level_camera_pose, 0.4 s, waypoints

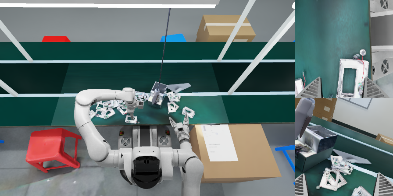R 265 1179 534, -2 36 93, 93 -34 15, 119. L -100 1289 600, 2 100 1, -2 1 -100, 72. Camera 1359, 2 86 51, 100 -2 0
R566795384498536593593466515119 L475822400502600501498501400072

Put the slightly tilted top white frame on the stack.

L448818431504599509525508403073
